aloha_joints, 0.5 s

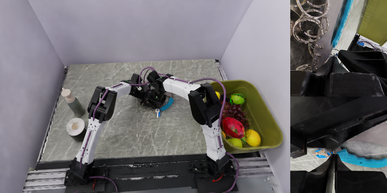R joints 31 124 94 -49 -7 -25, 360 -76 37, 10 21 -97, 85 -53 -2, 2. L joints -27 147 109 -30 60 -31, 372 -57 26, -23 -86 -46, -1 -47 88, 2. Camera -141 19 881, 57 -2 -82, -6 -100 -2
[-0.466, 2.573, 1.900, -0.531, 1.048, -0.536, 0.02, 0.548, 2.158, 1.637, -0.847, -0.131, -0.441, 0.02]

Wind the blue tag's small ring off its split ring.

[-0.466, 2.570, 1.874, -0.516, 1.045, -0.527, 0.00, 0.549, 2.157, 1.640, -0.844, -0.125, -0.434, 0.00]
